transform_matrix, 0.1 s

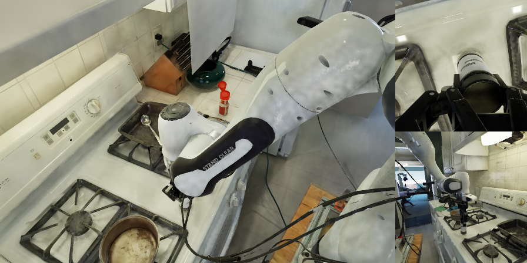R 440 88 74, -2 0 -100, 7 100 0, 45. Camera 151 396 783, 43 -56 -71, -79 -61 0
matrix: -0.997 0.070 -0.024 0.440 0.070 0.998 -0.002 0.088 0.023 -0.004 -1.000 0.074; gripper: 0.045

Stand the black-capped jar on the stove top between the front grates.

matrix: -0.998 0.068 -0.002 0.458 0.068 0.998 -0.001 0.092 0.002 -0.002 -1.000 0.069; gripper: 0.006
